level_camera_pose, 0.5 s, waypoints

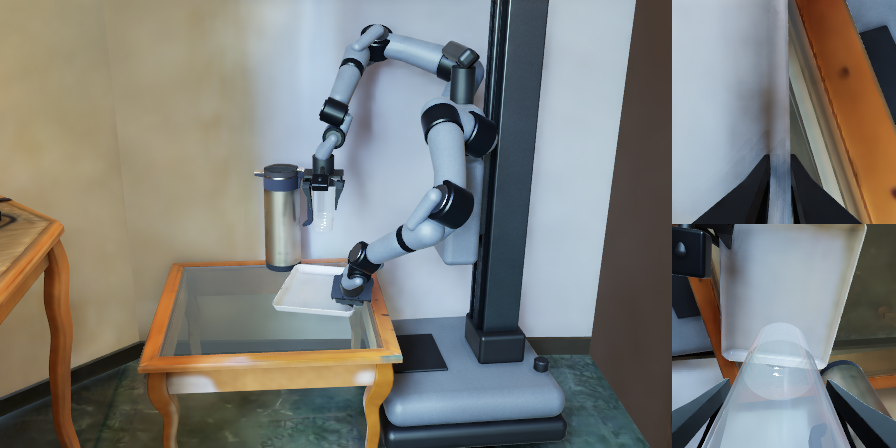R -32 620 1841, 0 100 1, -100 0 7, 61. L 51 860 1747, 11 80 59, 98 0 -19, 12. Camera 880, 0 34 94, 100 0 0
R492655710500600501400500507061 L513715687511580559598500481012

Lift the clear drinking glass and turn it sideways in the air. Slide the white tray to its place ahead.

R492654710500600501400500507020 L512713685511580559598500481000
